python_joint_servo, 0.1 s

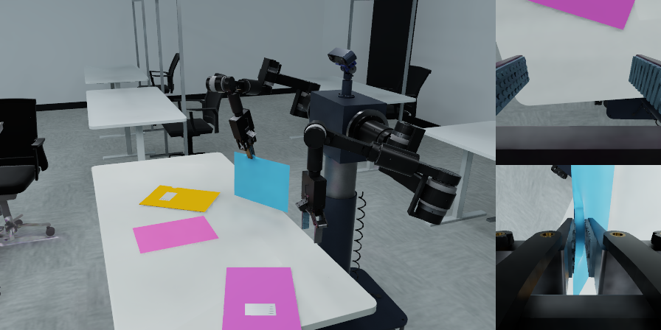R joints 16 97 -37 106 123 -77, 404 -149 256, -31 -21 -93, 76 53 -37, 8. L joints -17 4 -112 83 -106 152, 374 444 173, 0 2 -100, 0 -100 -2, 84. Torso joints 162. Base. Head 0 36. Camera 898 1570 860, -25 -90 -34, -96 27 0
right.servo_j([0.285, 1.696, -0.653, 1.857, 2.149, -1.352])
right.gripper.move(0.008)
left.servo_j([-0.304, 0.075, -1.959, 1.448, -1.849, 2.659])
left.gripper.move(0.084)
torso.move(0.162)
base.move(0.000, 0.000, 0.000)
head.move(0.000, 0.620)

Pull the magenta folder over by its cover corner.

right.gripper.move(0.005)
base.move(0.002, 0.009, -0.019)
